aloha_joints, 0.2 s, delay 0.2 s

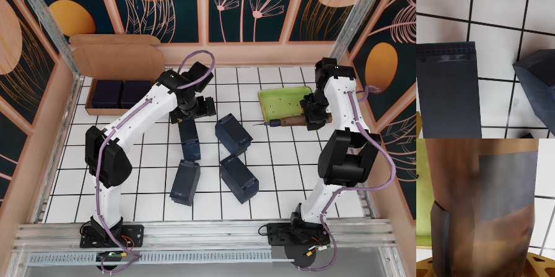R joints -7 102 95 -77 0 76, 348 -356 157, 9 -2 -100, -99 -9 -9, 44. L joints -39 114 113 -71 -5 -48, 357 32 181, 30 -12 -95, 13 -98 16, 91. Camera -166 -7 939, 49 -1 -87, -2 -100 0
[-0.686, 1.997, 1.977, -1.240, -0.094, -0.838, 0.98, -0.123, 1.783, 1.659, -1.344, -0.007, 1.325, 0.47]

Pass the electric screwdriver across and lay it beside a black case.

[-0.688, 2.026, 1.975, -1.355, -0.152, -0.870, 0.99, -0.145, 1.825, 1.320, -1.048, 0.001, 1.404, 0.00]
